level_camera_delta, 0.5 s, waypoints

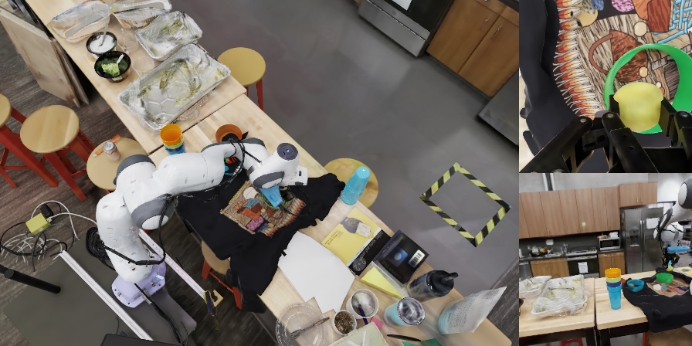R 94 1323 597, -1 100 0, -61 -1 79, 38. Camera 1449, 1 89 47, 100 -1 0

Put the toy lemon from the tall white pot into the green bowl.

R494513521500507499499
